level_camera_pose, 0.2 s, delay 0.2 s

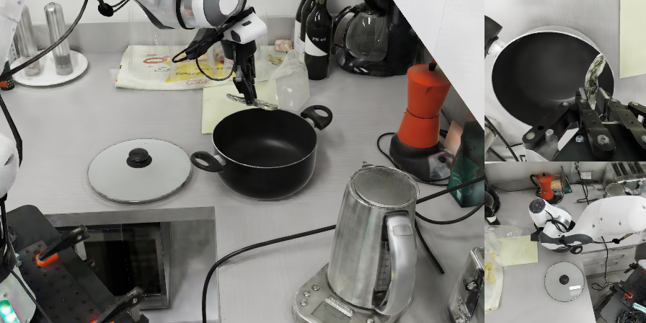R 22 749 1248, 20 98 -6, 20 1 98, 21. Camera 911, 0 60 80, 100 0 0
R505687562520598494520501598021

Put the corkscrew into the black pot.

R511685550518598495525500597000
